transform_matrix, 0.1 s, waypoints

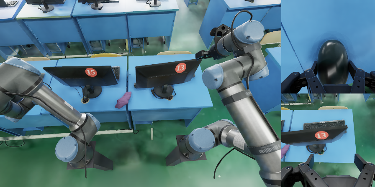R 374 -405 510, 48 2 -88, 0 -100 -3, 88. L 427 702 14, 10 -7 -99, -38 -93 3, 68. Camera -163 -34 1091, 51 -2 -86, -6 -100 -2
right matrix: 0.878 0.001 0.478 0.374 -0.012 -1.000 0.024 -0.405 0.478 -0.027 -0.878 0.510; gripper: 0.088
left matrix: 0.920 -0.379 0.101 0.427 -0.373 -0.925 -0.072 0.702 0.121 0.029 -0.992 0.014; gripper: 0.068

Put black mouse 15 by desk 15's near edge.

left matrix: 0.921 -0.378 0.097 0.427 -0.371 -0.925 -0.077 0.703 0.118 0.035 -0.992 0.013; gripper: 0.088
